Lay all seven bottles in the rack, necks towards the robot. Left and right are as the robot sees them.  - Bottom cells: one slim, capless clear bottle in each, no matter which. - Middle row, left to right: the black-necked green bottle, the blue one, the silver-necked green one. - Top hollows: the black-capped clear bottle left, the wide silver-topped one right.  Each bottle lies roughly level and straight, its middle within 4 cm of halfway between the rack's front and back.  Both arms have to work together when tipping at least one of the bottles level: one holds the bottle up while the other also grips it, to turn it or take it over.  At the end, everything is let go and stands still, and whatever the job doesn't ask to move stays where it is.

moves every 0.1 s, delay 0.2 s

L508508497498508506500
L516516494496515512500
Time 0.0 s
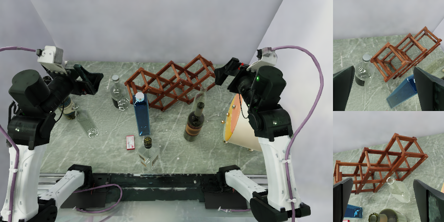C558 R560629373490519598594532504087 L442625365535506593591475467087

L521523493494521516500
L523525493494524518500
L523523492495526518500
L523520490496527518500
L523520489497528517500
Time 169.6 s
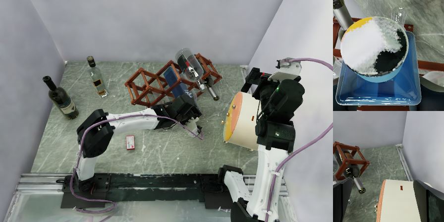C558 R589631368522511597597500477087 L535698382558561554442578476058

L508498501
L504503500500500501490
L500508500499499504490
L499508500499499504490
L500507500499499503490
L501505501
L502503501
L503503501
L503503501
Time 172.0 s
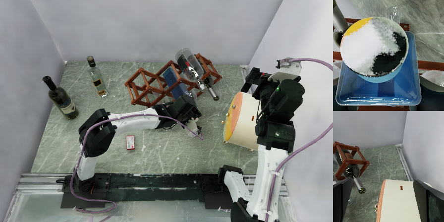C558 R589631368522511597597500477087 L535700383556563554440575474058

L499494525502503497490
L496495531502503497490
L496496532502503496490
L498496531502504496490
L501495524503504496490
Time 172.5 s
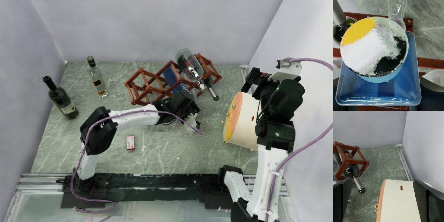C558 R589631368522511597597500477087 L532700392555563556440576474058

L504493518503505495490
L505494509502505497490
L505496503501504498490
L503499500500504499490
L501502499500503501490
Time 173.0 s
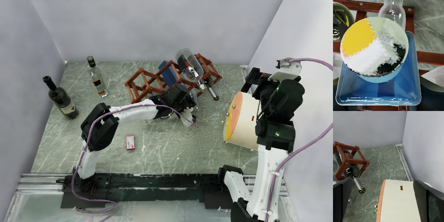C558 R589631368522511597597500477087 L529701397554563556440576473058

L491536484488503507490
L482570470476503513490
L482568470477503513490
L484563473478502511490
L482560475479500510490
L482559475479500510490
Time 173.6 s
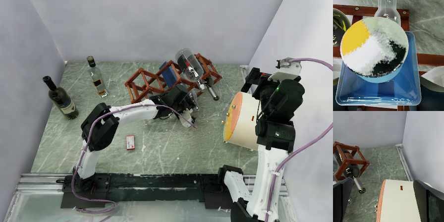C558 R589631368522511597597500477087 L529703396554565553438574474058

L482560475479500510490
L482560475479500510490
L491529490491499504490
L501499505503499497490
L501498505503499497529
L500498504502499498529
L501499503501500498528
L498503501
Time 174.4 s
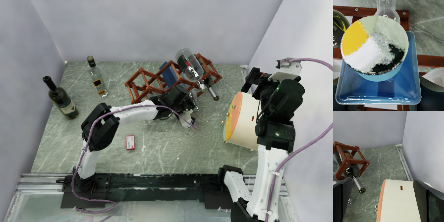C558 R589631368522511597597500477087 L531702397556561555440576476084

L496507499
L495509499498500503500
L495509498498500503500
L496508498498500503500
L497508497498500502500
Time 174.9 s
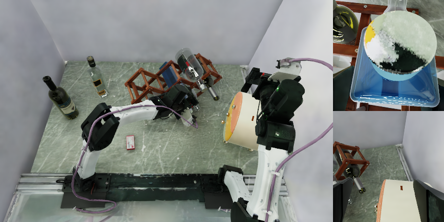C558 R589631368522511597597500477087 L531701398557560556441577477086

L498507497498500502500
L498506498
L498504498
L499503499
hold
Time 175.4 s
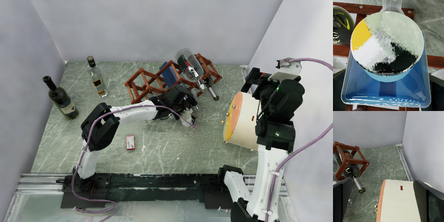C558 R589631368522511597597500477087 L530703397556562555440576476086

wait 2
L495498494499500501500
L490496489
L486491485
L485478483
L482467480500500499500
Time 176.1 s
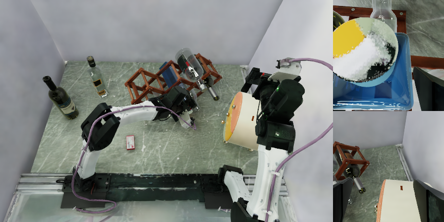C558 R589631368522511597597500477087 L528707395554565554438574474087

L479466476500499500500
L473467471498497500500
L467468466496494499500
L459462465493489495500
L455457464491486491500
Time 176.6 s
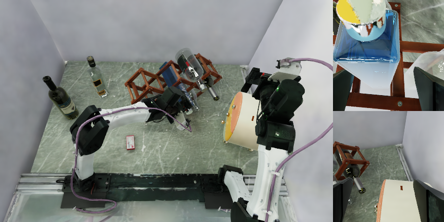C558 R589631368522511597597500477087 L520699390553565554439574471087

L457453472491483485500
L458454478491480482500
L459462483490480482500
L461469486489480482500
L460473489488480482500
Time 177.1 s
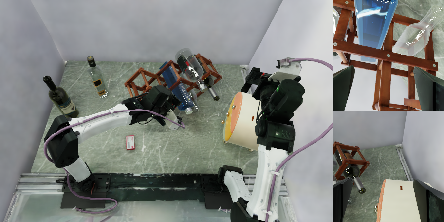C558 R589631368522511597597500477087 L505685380552564556456577453087

L461472490487481481500
L462469493489482480500
L463465495490482479500
L464463499491482478473
L466461502492483477473
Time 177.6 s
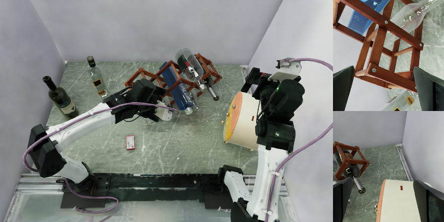C558 R589631368522511597597500477087 L490678379548563561485574435087

L466462506493483476480
L466464508494483476500
L466469509493483477500
L467471511493483478500
L468475514493483478500
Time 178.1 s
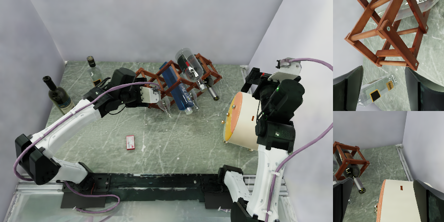C558 R589631368522511597597500477087 L473673384544561566519565427061

L469479516493483479500
L468482517493483479500
L469483518493484479500
L469484519493484479500
L469485518493484480500
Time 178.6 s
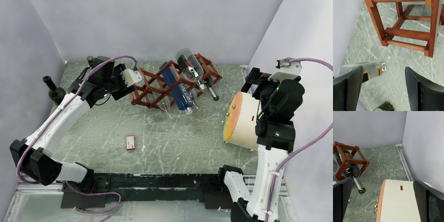C558 R589631368522511597597500477087 L457670391538560570552549430061

L469485517493484480500
L469484517494483480500
L468485518494483479500
L468486518495483479500
L468487518495483479500
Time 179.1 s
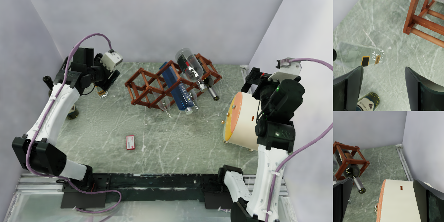C558 R589631368522511597597500477087 L440670399530562573577529444061

L468487518495483480500
L467486521497484481500
L466486524499484483500
L472491524501488487500
L479496525501491490500
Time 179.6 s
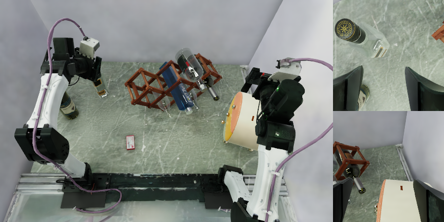C558 R589631368522511597597500477087 L423670407523563574594506466061

L492493518502497494500
L500487513505500496500
L504481508506502498500
L505478505507502499500
L504478505507502499500
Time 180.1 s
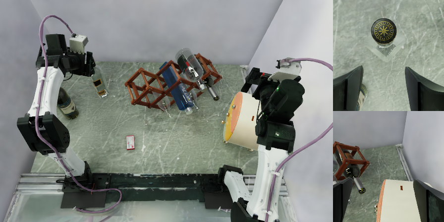C558 R589631368522511597597500477087 L417675412520566573597498475061

L504479505507502499500
L504481504507502499500
L503486503505502500500
L502490502504501500500
L501491501503501500500
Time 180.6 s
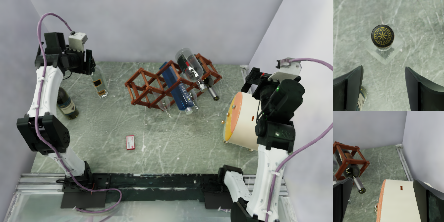C558 R589631368522511597597500477087 L417672413522563575597497474061

L501493500
L500495499
L500496499
L500497499
L499498499
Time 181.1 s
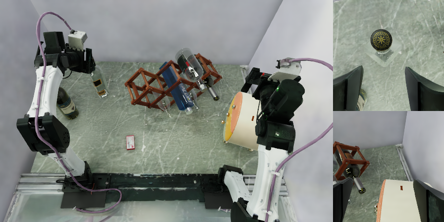C558 R589631368522511597597500477087 L418670414523561576596497473061

hold
hold
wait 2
L501504514502499501500
L503507527504498502500
L505515534502499501500
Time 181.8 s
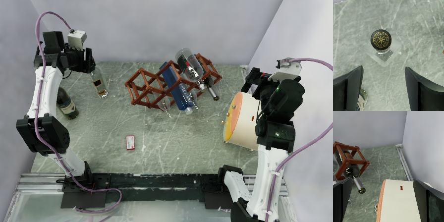C558 R589631368522511597597500477087 L418668414522560577596498473061

L505527537
L507536531495499500500
L506538523493499500500
L505528515494499500500
L503518511496498500500
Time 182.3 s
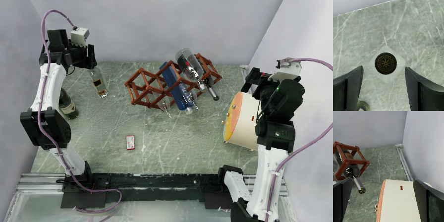C558 R589631368522511597597500477087 L419673423523558578596499473061

L502513508497498501500
L502513507497498501500
L503515506497498501500
L503516506497499500500
L503516505497499500460
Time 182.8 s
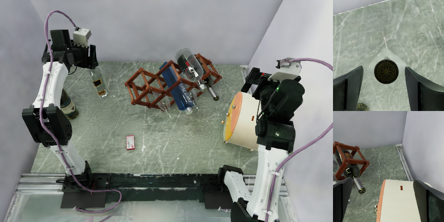C558 R589631368522511597597500477087 L419673425522558578596500473061

L501514503497499500460
L499510500497499500460
L499507498498499500472
L499506498498500500473
L499506498498500500473
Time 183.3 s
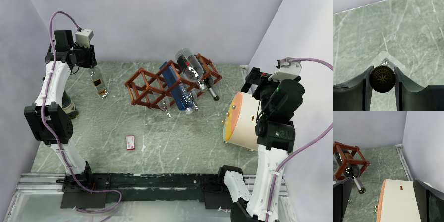C558 R589631368522511597597500477087 L420676426522559578596499474028

L500506498
L499506498
L499506498
L499506498
L500506498
L500506498
L500506498
L500506497
L500506497
L500506497
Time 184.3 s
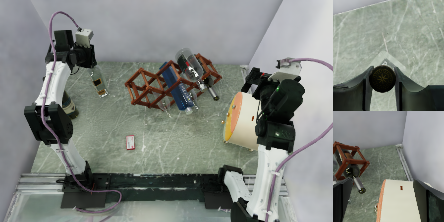C558 R589631368522511597597500477087 L420676427521559578596500474028

L500506497
L500506497
L500473503507501503490
L501440510517502507490
L506420510523502512490
L511400509528504517490
L522395508534506522490
L531395506538508524490
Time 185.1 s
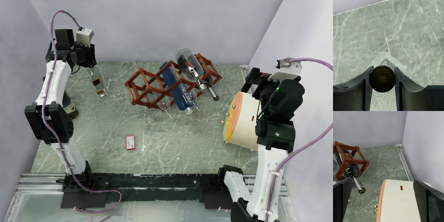C558 R589631368522511597597500477087 L420673427518560578596505474028

L536400498539508526490
L537397490541508526490
L534390486543507525490
L531383485545506524490
L528381485546505523490
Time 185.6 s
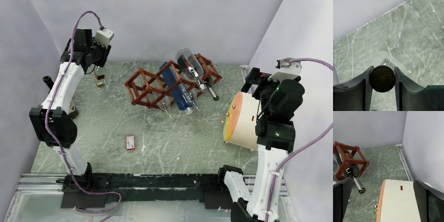C558 R589631368522511597597500477087 L439666424517552584584536461028

L528383484546504523490
L528387481545504521490
L528389478544504520490
L526390475544503518490
L525389473544503517490
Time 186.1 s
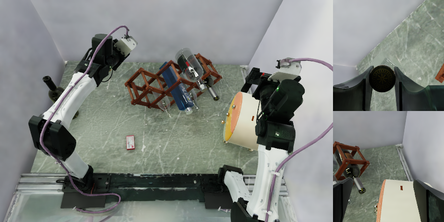C558 R589631368522511597597500477087 L456658418518539590564565459028

L524389470545503515490
L524389468545503513490
L524392466545503512490
L524393464545503510490
L525398463544503508490
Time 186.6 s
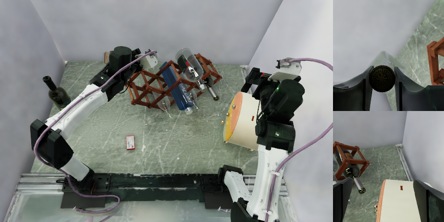C558 R589631368522511597597500477087 L472652411524526594542584466028

L525402462542503507490
L526411463540504505490
L527419465538504504490
L526427465536504502490
L525433466534504501490
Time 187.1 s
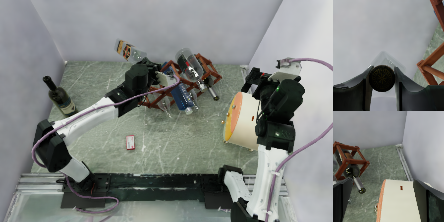C558 R589631368522511597597500477087 L493650399536510593517597483028

L526442467531504500490
L527452468529505499490
L526461469526505498490
L526466469525505497490
L522468473522505495490
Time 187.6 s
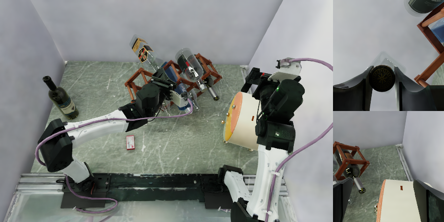C558 R589631368522511597597500477087 L506655389546503589503600495028

L519468476521505493490
L510466483518503491490
L505463489517502490490
L500457494514501489490
L498453496513500489490
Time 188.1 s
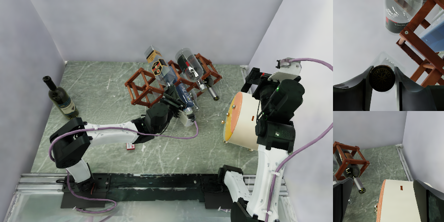C558 R589631368522511597597500477087 L516670382553505585493600499028

L498445496513500488490
L498442497514500487490
L498442497514500487490
L498442497514500487490
L498441496514500487490
L498440496514500487490
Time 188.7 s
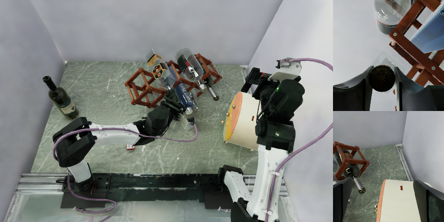C558 R589631368522511597597500477087 L516674382553507585491600498028

L499458497508500490490
L500478498502500494490
L499481499501500494490
L498481500501500494490
L498478500502500493490
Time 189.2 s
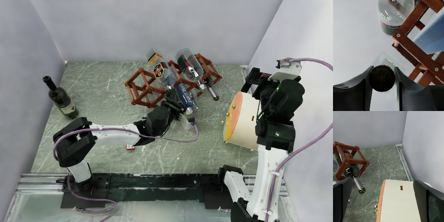C558 R589631368522511597597500477087 L517673382553506584491600499028

L498476500503500492490
L498475500503500492490
L498474500503500492490
L498475500503500492490
L498475500503500492490
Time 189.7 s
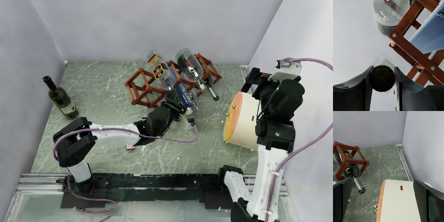C558 R589631368522511597597500477087 L517673382553507584490600498028

L498478500503500493490
L499484500503500495490
L500492500502500497490
hold
L501504501
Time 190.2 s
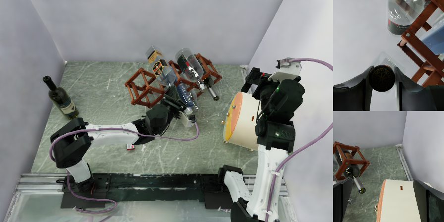C558 R589631368522511597597500477087 L516666381553500585498600501028

L501505501
L501505501
L499511503500501499490
L498516506501501496490
L496526507501501497490
L496540508
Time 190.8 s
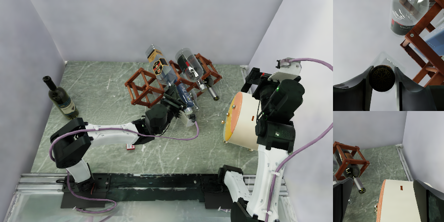C558 R589631368522511597597500477087 L516664381553495584503600504028

L497552509497501504490
L499557507496501506490
L501550504496502506490
L502541502497502505490
L502534501497502505490
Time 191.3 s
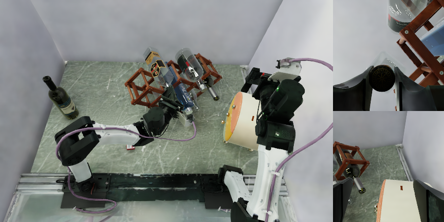C558 R589631368522511597597500477087 L514673383552495585504600504028

L502531501497502505490
L501530501497502506490
L501530501496502506490
L500552500490502510490
L499573500484501513490
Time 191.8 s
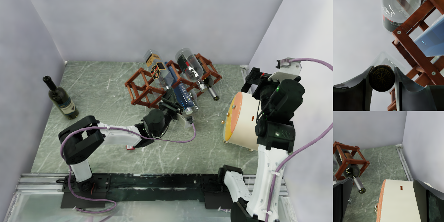C558 R589631368522511597597500477087 L514674383552494585505600504028

L499573500484501513490
L500566500486501513490
L498553500490501512490
L497544499491501510490
L496544500491500510490
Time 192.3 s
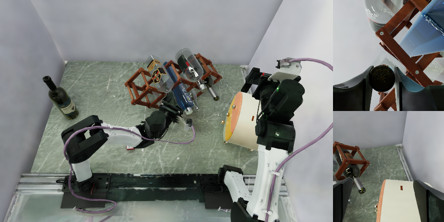C558 R589631368522511597597500477087 L515681383553500585502600498028

L496544500491500510490
L497525500497501507490
L499505500504501504490
L499504501503500503531
L500504502502500503531
L500503501501500503529
